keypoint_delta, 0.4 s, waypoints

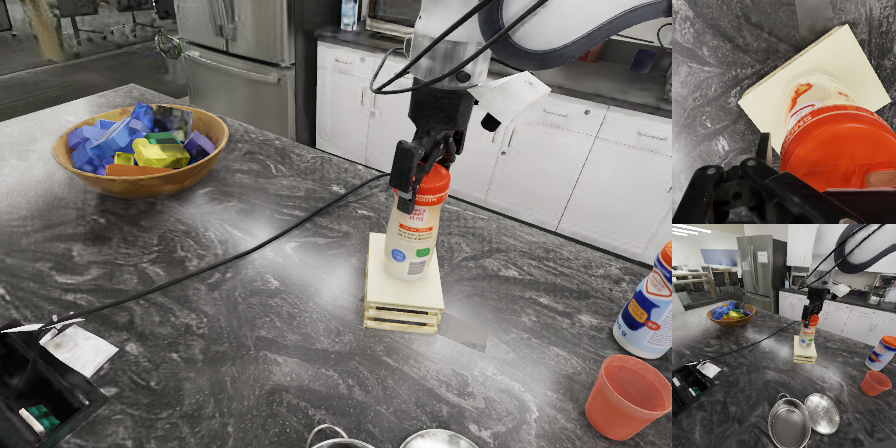R 137 326 510, 1 100 -1, -63 0 -77, 88. Camera 517, 3 59 80, 100 -5 0

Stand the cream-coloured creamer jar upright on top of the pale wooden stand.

R497494502499501505494500498
